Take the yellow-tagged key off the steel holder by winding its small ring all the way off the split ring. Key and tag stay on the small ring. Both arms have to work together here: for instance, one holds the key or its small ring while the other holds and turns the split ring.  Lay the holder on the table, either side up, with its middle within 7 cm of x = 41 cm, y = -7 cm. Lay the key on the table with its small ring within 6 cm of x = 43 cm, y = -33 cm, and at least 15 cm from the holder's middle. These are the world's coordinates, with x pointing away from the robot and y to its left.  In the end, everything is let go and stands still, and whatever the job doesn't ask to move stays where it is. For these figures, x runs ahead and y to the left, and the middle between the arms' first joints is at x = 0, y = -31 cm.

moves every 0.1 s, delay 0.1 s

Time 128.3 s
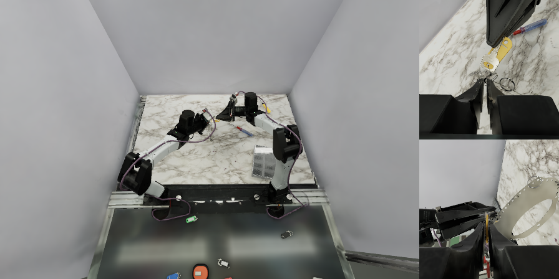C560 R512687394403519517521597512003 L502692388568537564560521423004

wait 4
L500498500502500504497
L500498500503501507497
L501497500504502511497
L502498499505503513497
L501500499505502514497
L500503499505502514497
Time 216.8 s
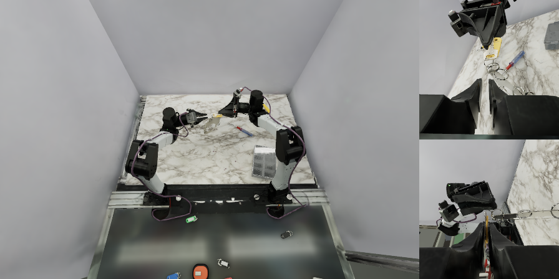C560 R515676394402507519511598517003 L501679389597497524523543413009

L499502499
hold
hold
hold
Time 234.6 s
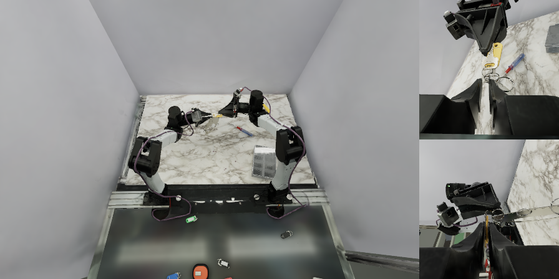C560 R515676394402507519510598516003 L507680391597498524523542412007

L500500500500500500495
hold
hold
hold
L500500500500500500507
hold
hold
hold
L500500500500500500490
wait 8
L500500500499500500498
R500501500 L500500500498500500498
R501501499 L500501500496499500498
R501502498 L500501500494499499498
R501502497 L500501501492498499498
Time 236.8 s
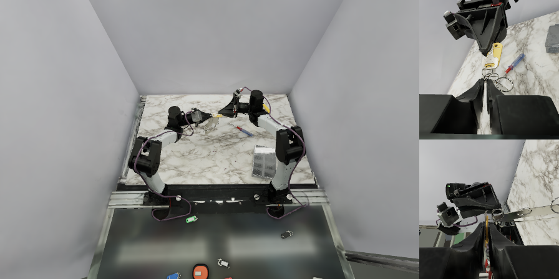C560 R515676394402507519510598516003 L507680391597497524523541412003

R501503496 L500501501490497499498
R501503496 L500501501490497500498
R502504495 L500501502489496500498
R502504494 L500501502489496500498
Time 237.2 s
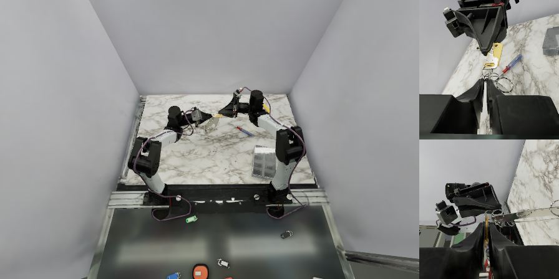C560 R515676394402507519511598516003 L506681391597498525524536410003

R502504494 L500500503490496499498
R502502494 L500498503492496499498
R502501494 L500496503493496499498
R502500494 L501495503495497499498
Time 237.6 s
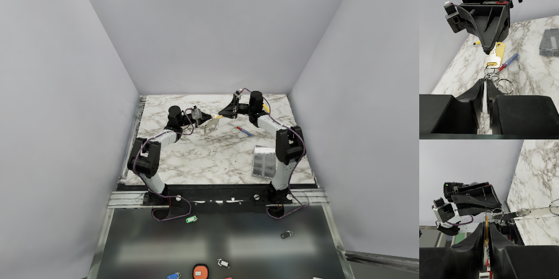C560 R515677394402508519511598515003 L506682391596500527526528408003

R501499494 L501495503497497499498
R501498495 L501494503
R501498495 L501494503
R501497495 L501493503
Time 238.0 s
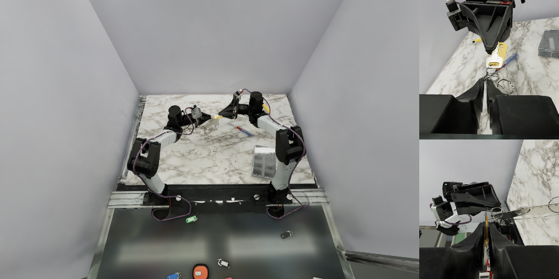C560 R515678393402508519511598515003 L506683391596501528527524407003

R501496496 L501493503
R501495497 L501493502
R501496499 L501494503
R500498499 L501497503
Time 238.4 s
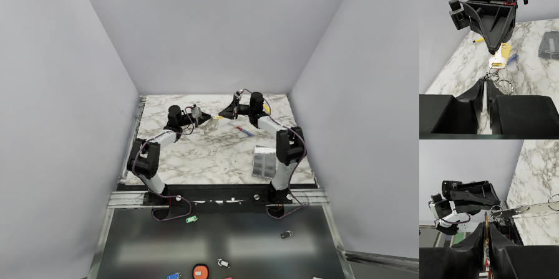C560 R515677393402507520511598516003 L506682391596501529528524407003

L500499503
L500499503
L500500502
L500500502
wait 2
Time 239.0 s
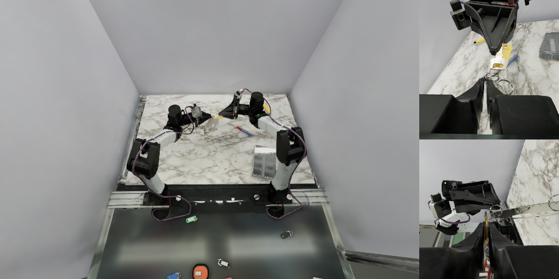C560 R515677393402507520510598517003 L506681392596501529528524407003

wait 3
L500500501499500500498
L500500501497500499498
L500501501494500499498
R500501499 L500502501491501498498
L500504500487501497498
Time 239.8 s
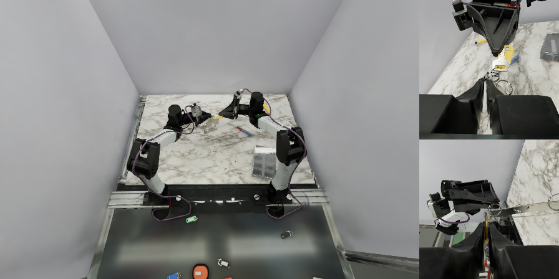C560 R515677393402507520510598517003 L506680392595500531530523407003

R501501500 L500506499484502497498
L500508498482502497498
R501501502 L500509497481503496498
R500501502 L500510497480503496498
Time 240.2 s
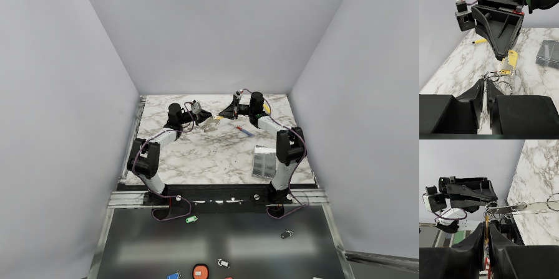C560 R515677392402507518510598517003 L506679393595500531531513406003

R500501502 L499510496479503496498
R501501502 L499510496479503496498
R501501502 L498510496478503495498
R501501502 L498510496479503495498
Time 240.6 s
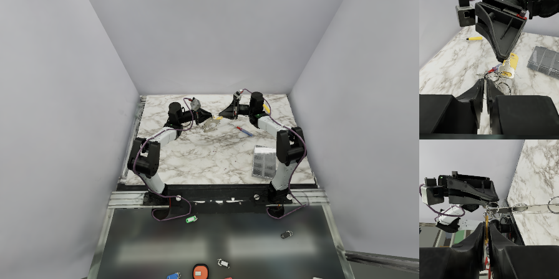C560 R515677392402507518510598516003 L506679393595501532532498405003

R501501502 L498510496480503495498
R501501502 L498509496482503496498
R501501502 L498508496483504496498
R501501501 L499507495485504497498
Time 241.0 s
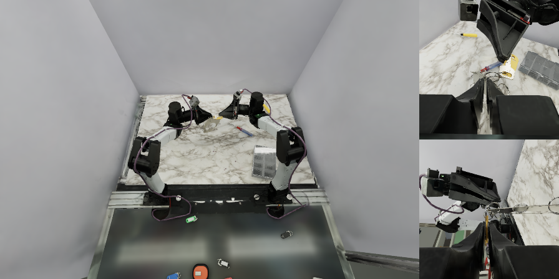C560 R515677392402507518510598516003 L506680393595501532532482407003

L499507495486504497498
L499507494489504498498
L499506494492504499498
L499506495494504499498
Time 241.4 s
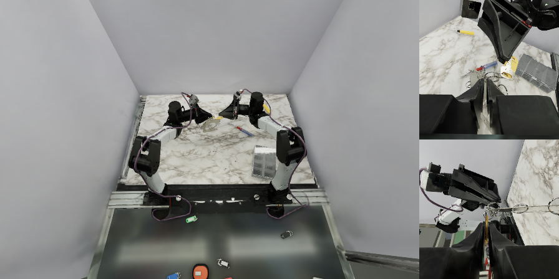C560 R515677392402507519510598516003 L506681394594501533532473409003

L499505495495504500498
L499505495496504500498
L499504495497504500498
L499504496498503500498
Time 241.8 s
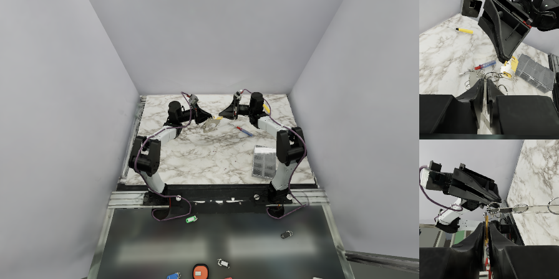C560 R515677392402507519510598516003 L506681393595502532531470410003

L500503497499503500498
L501502498
L501501498
hold
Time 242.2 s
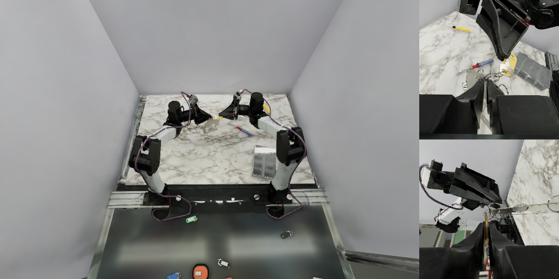C560 R515678392402508519511598516003 L506682393595502530529469410003

hold
hold
hold
hold
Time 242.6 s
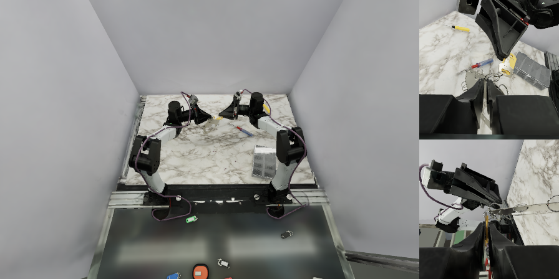C560 R515678392402508519511598516003 L506682393596502529529469409003

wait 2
L500500500498500499498
L500501500496500498498
L500501500493500497498
L500501500491500496498
L500501501489500495498
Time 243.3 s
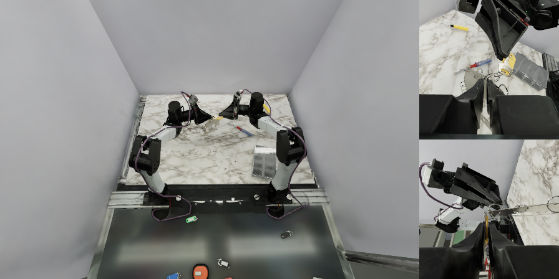C560 R515677392402507519510598516003 L506682392596502529528465411003

L500501501488500494498
L500501501486500493498
L499500501485500492498
R500499500 L499500501485500492498
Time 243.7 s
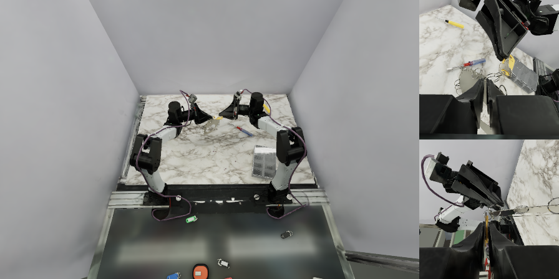C560 R515677392402507519510598516003 L506683392596501529526453416003

R501500500 L499500501484500492498
L499500501484500492498
L499500501484500492498
L498499501485499492498
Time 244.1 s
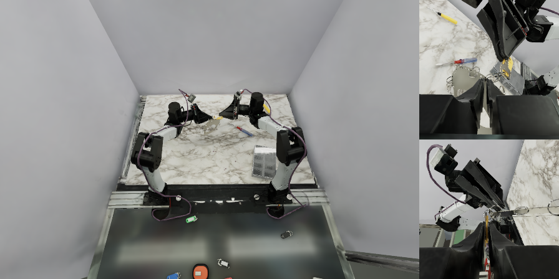C560 R516677392402507519510598516003 L506683392596499528522438424003

L498499501486499492498
L498499501487499493498
L499500501488499493498
L499502501489499494498
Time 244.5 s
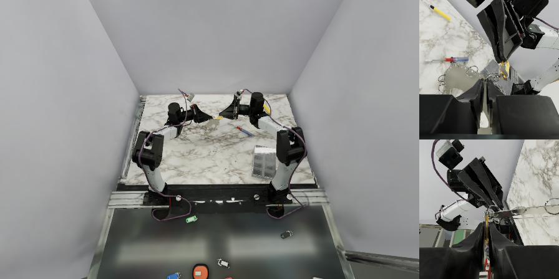C560 R516677392402507519510598517003 L506683392596497528517429432003

L498502501490499495498
L498502501493499496498
L498502501496498498498
L497502501
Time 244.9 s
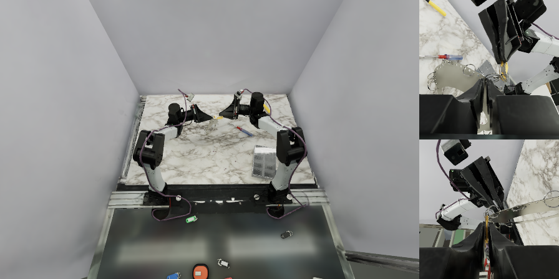C560 R516677392402507519510598517003 L507683392596496528514421440003

L497502501
L497502501
L497502501
L498501501
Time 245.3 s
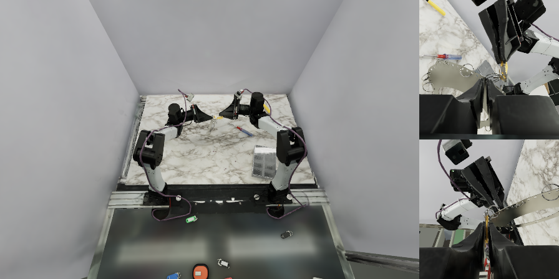C560 R516677392402507519510598517003 L506683392596495528513420441003

L499501501
hold
hold
hold
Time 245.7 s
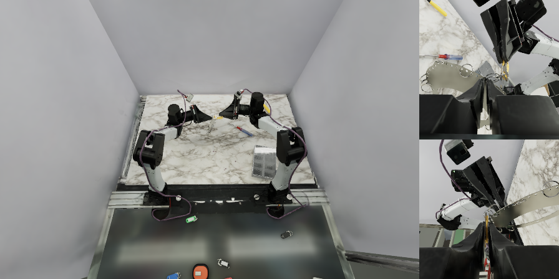C560 R516677392402507519510598517003 L506684392595495529514420442003

hold
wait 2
R500501500501500499498 L500499499499501499498
R500500500502500499498 L500499499498501499498
R500500499504500499498 L500500499496501498498
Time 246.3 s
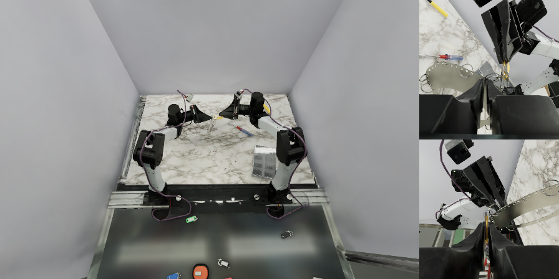C560 R516677392402507519510598517003 L506684392595495530514420442003

R500499499506500499498 L500500499494501497498
R500498499508500499498 L500500499492501496498
R501498499510500498498 L500500500491500496498
R501499499511500498498 L500500500491500495498
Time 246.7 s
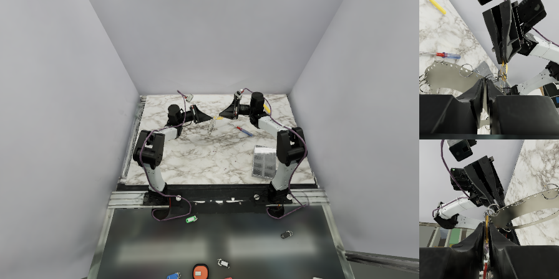C560 R516677392402507519511597521003 L506684392595495530513417446003

R501499499512500498498 L500501501490500495498
R500500499512500497498 L500501502490500495498
R500501499512500497498 L500501502489500494498
R500502499511500497498 L500501503489499494498
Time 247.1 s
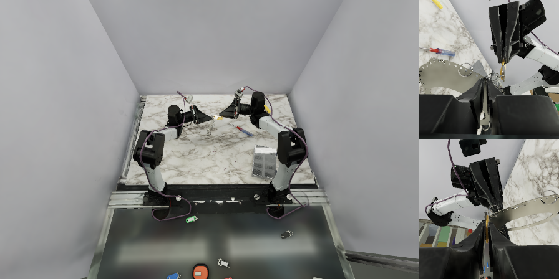C560 R516676391402506519512594533003 L506684391595495530509411455003

R500503499510500497498 L500501503489499494498
R500503499509500497498 L500501503491499495498
R499503499509500497498 L500501503492499495498
R499504499507500497498 L500501503493499496498
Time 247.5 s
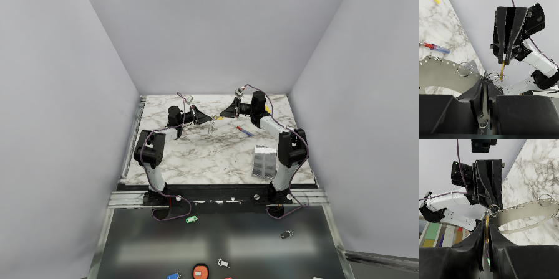C560 R516675391402506519513589543003 L506684391595494531506407464003

R499503499506501498498 L500501502493500496498
R499503500503501498498 L501502502495500497498
R499503500 L501502502497500498498
R499504500 L501503502
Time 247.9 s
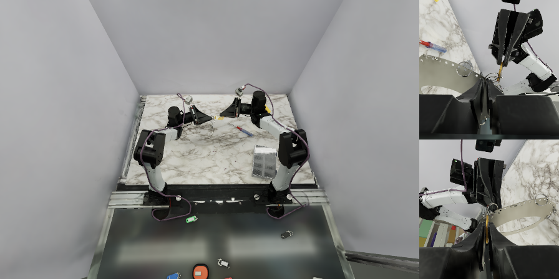C560 R517675391402506519514586549003 L506683391594493532504405469003

R498504500 L501503502
R498504500 L501503502
R498503500 L501503502
R499502501 L500502502
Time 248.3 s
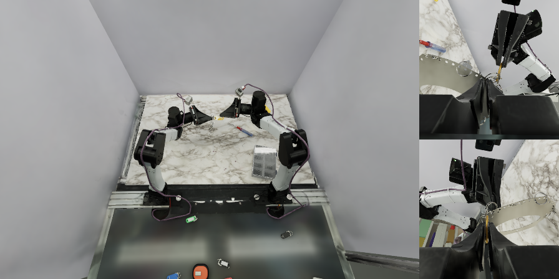C560 R517676390402507519515586549003 L506684391594493532503405470003

hold
hold
hold
hold
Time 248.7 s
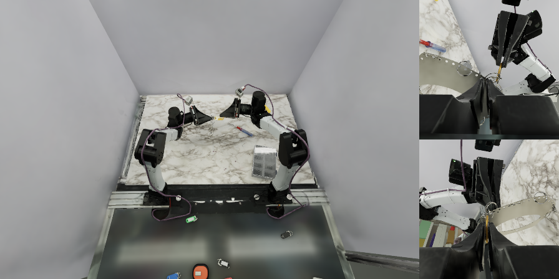C560 R517677391402507519516586548003 L506684392594493532503404471003

hold
R500499500503500500498
R500499499505499500498
R500499499508499499498
R500498498511499499498
R500498497514499498498
R500498497516499498498 L501498500
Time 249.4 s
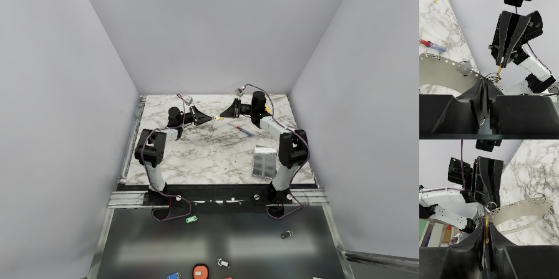C560 R517677391402507520517583553003 L506685392594493533503404471003

R499498497518498498498 L501498500
R499498497519498497498
R499499496519498497498
R499499496520498497498
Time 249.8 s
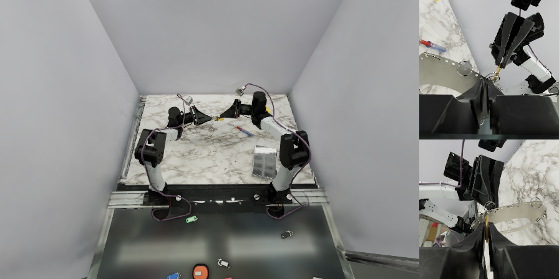C560 R517677390402507520518574564003 L506684392594493533503404471003

R498500495519498497498
R498501496519498497498
R499501496519497497498
R499501496518497497498
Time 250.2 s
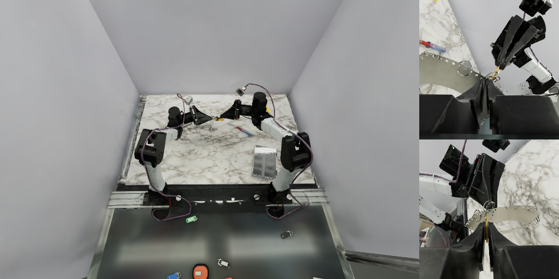C560 R517677389402506521520562576003 L506684392594493532503405470003

R499501497517498497498
R498500497516498497498
R498500497513498498498
R498499497511498498498
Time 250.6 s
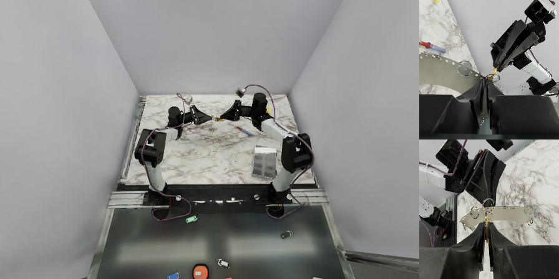C560 R517677388402506520520549585003 L506684392594492533503405470003

R499500497507498499498
R499499498505499499498
R499499498503499500498
R499498498
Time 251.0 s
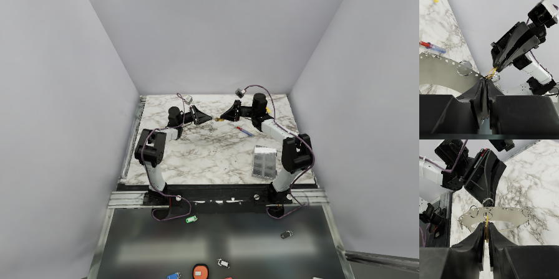C560 R517678388402506520520542588003 L506684392594493533503405470003

R498498498
R498497498
R499498499
R500498499
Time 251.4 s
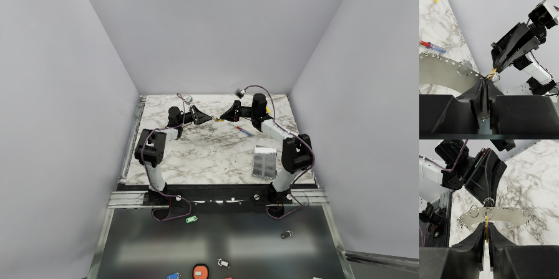C560 R517678388402506519520542589003 L506684392594493533503404471003

R500498500
hold
hold
hold
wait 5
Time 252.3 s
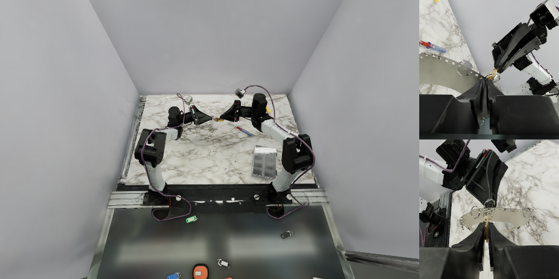C560 R517677388402506519520541589003 L506684392594493533503404471003

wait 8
R502503501 L495501499
R503505501 L491501499
R506510502500501499498 L484502499500499500498
R507514502501502497498 L476502499500497501498
R510518503502503495498 L468500499501494501498
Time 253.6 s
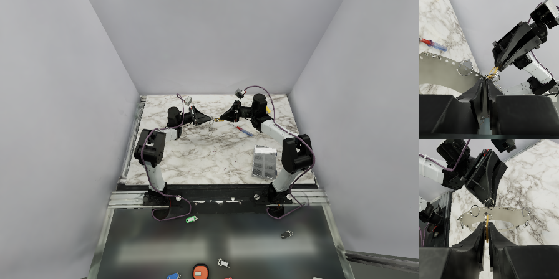C560 R517678387402506519520541589003 L504685392594494533503404472003

R513521505504505494498 L464497497502493502498
R515525506504506492498 L459497496502492503498
R517528507503508491498 L457499497501492503498
R515530509504508490498 L454504497500492504498
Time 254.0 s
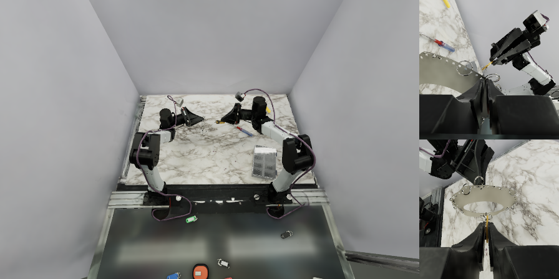C560 R519684388403509522524536590003 L492685392592495540507404471003

R514532509504509490498 L453508497498492504498
R511526508503507492498 L466508496498495503498
R510527509502507492498 L467507495498495503498
R508527510503507492498 L466508494498495503498
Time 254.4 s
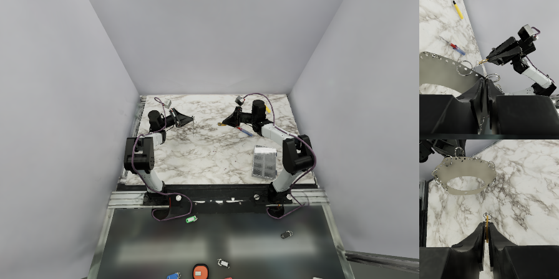C560 R521691389406516529533531589003 L478686392587498549513405473003

R506525509502506492498 L469508494498495503498
R504531509502506491498 L463508495498493503498
R501534510503507491498 L463510495498493503498
R501534508501506492498 L469510495498495503498
